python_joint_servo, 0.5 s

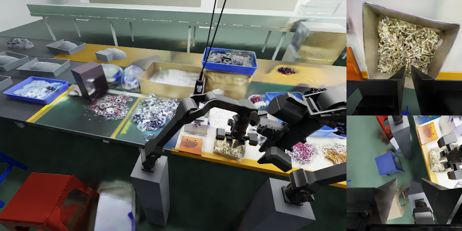R joints 87 61 77 -85 -5 15, -7 -110 248, -7 37 -93, 95 -25 -17, 53. L joints -64 126 102 -67 0 -66, 178 -68 40, -2 2 -100, 3 -100 -2, 11. Camera -371 100 715, 71 17 -68, 23 -97 0
right.servo_j([1.526, 1.071, 1.345, -1.476, -0.085, 0.260])
right.gripper.move(0.053)
left.servo_j([-1.125, 2.202, 1.772, -1.166, 0.008, -1.156])
left.gripper.move(0.011)

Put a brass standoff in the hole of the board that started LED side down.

right.gripper.move(0.052)
left.servo_j([-1.122, 2.213, 1.747, -1.130, 0.008, -1.148])
left.gripper.move(0.012)
